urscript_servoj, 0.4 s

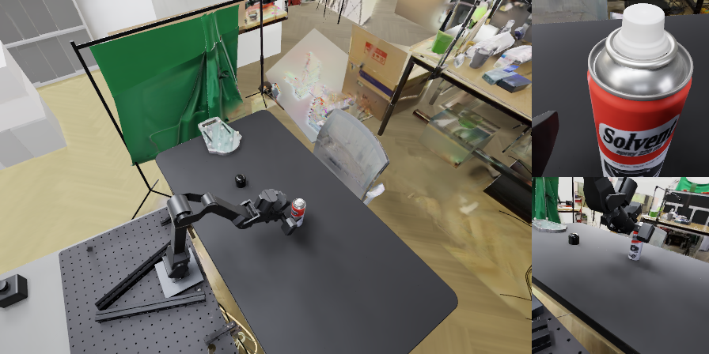R joints -1 106 46 32 0 0, 480 -9 116, 89 -2 -46, -2 -100 -1, 84. Camera 90 -495 1110, 30 54 -79, 88 -48 0
servoj([-0.0200, 1.8442, 0.8007, 0.5664, -0.0022, 0.0058])
rq_move(5)

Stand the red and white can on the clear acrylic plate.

servoj([-0.0200, 1.9042, 0.8262, 0.6006, -0.0024, 0.0057])
rq_move(1)
